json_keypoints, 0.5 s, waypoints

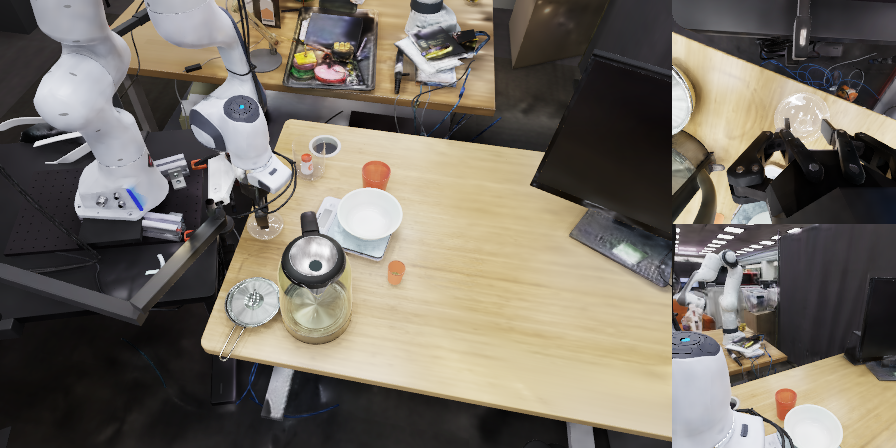R 305 -111 40, 1 0 -100, -3 100 0, 51. Camera 382 -863 974, 8 60 -79, 99 -13 1
{"arm": {"points": [303.9, -111.7, 159.8, 305.9, -146.8, 39.6, 303.8, -75.4, 39.9]}}

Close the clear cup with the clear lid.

{"arm": {"points": [306.0, -113.0, 153.7, 307.3, -148.4, 33.6, 305.1, -77.0, 33.8]}}
